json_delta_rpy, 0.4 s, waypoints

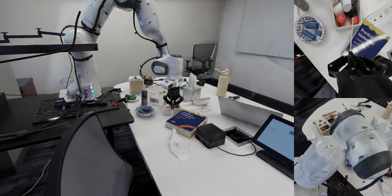R 480 -236 125, 8 11 -99, 82 -58 0, 4. Camera -42 -1002 580, 37 84 -39, 92 -40 0

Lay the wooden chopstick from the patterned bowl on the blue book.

{"arm": {"position": {"x": 77.1, "y": -77.8, "z": -23.0}, "rotation": {"roll": -5.2, "pitch": 3.9, "yaw": -24.6}, "grip": 0.00}}
